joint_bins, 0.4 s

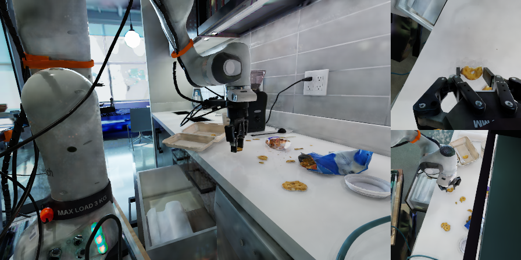R joints -5 2 3 -139 -1 141 72, 488 -14 47, 0 -1 -100, 96 29 -1, 45. Camera -15 -466 269, 56 80 -22, 81 -58 -4

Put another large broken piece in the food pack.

128 128 128 128 128 128 128 138
